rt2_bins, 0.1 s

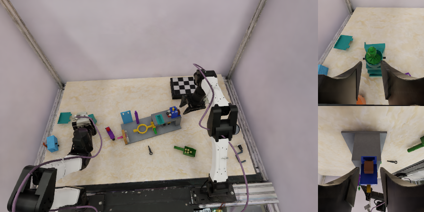R 421 -216 130, -5 27 -96, -97 -24 -1, 46. L 362 313 131, 94 27 -20, 25 -96 -12, 43. Camera -131 -43 983, 56 -3 -83, -6 -100 0

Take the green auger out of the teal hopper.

0 128 128 128 128 128 128 123 130 128 128 128 128 128 132
